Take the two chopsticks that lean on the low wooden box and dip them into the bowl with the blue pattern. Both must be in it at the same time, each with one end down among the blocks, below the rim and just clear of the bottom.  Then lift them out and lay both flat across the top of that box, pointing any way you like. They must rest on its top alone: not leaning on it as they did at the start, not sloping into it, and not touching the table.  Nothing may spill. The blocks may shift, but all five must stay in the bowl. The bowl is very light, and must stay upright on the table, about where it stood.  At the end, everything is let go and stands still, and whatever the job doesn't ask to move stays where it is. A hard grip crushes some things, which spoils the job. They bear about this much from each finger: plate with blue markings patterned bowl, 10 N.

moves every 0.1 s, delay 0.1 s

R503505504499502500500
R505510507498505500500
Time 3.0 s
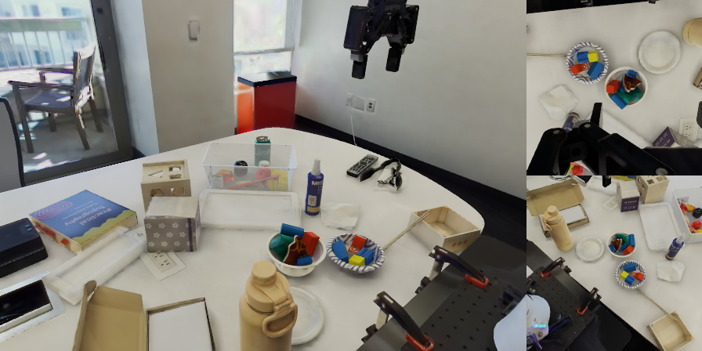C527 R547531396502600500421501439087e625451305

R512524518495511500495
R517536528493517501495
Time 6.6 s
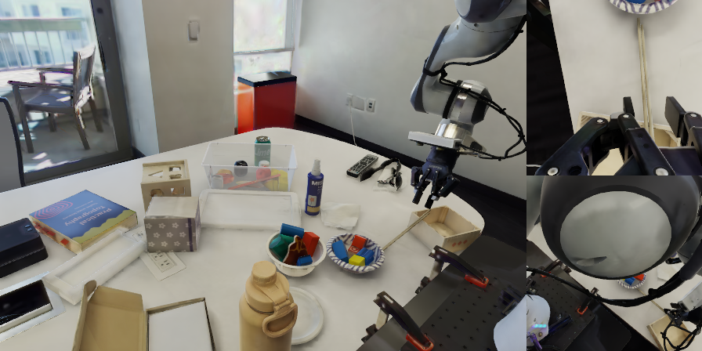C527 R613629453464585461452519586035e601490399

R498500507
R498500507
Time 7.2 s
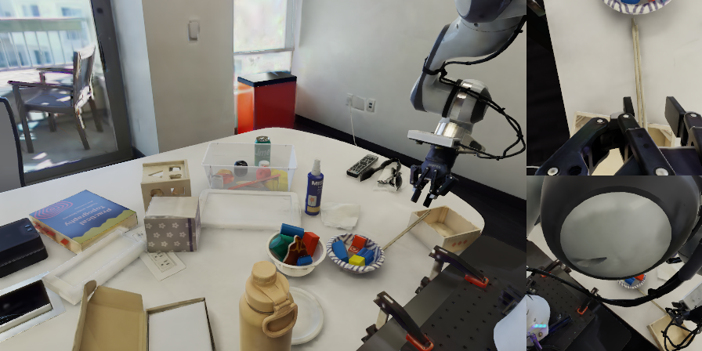C527 R613629454463585463453518587035e601490399

hold
hold
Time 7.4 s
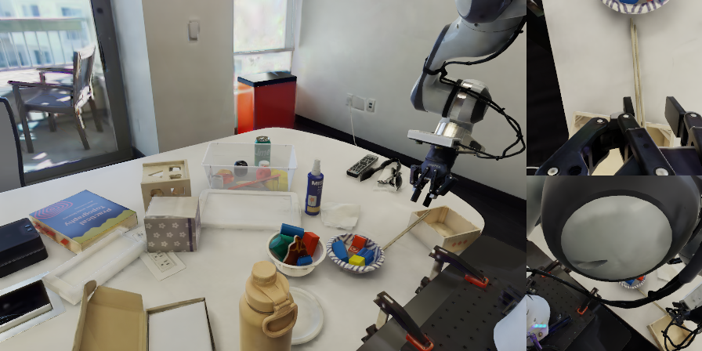C527 R613629455463585463454518587035e601490399

hold
hold
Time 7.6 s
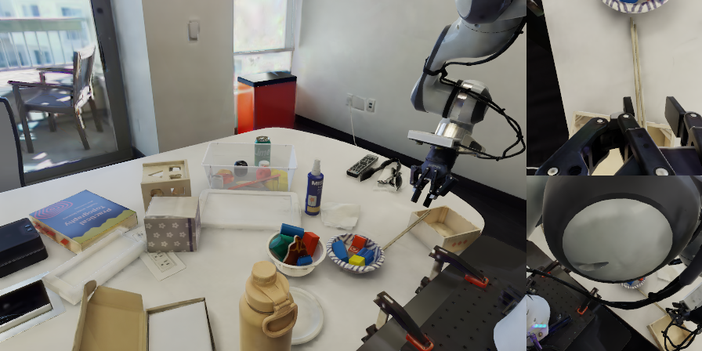C527 R613629454463585463454518587035e601490399

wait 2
R495510495
R490521490
R486533485500500499494
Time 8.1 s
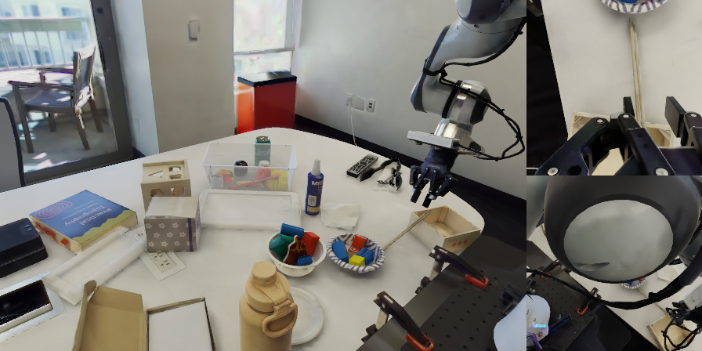C527 R612630455463585463454518587035e601491399

R483541480500500499494
R484539479500500499494
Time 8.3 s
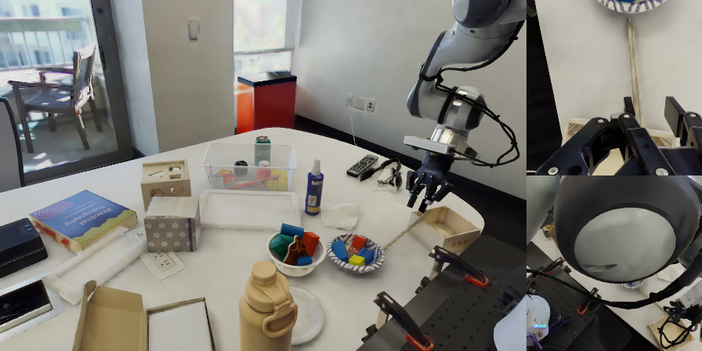C527 R609637453463585463455518587029e600493400

R486535480
R490526483
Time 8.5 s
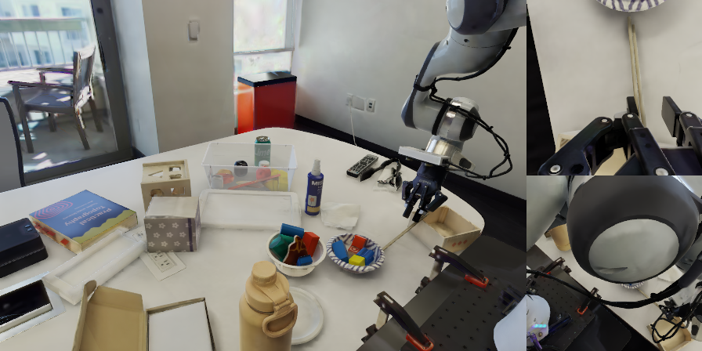C527 R607642451463585463455519588029e600495401

R492520486
R495513489
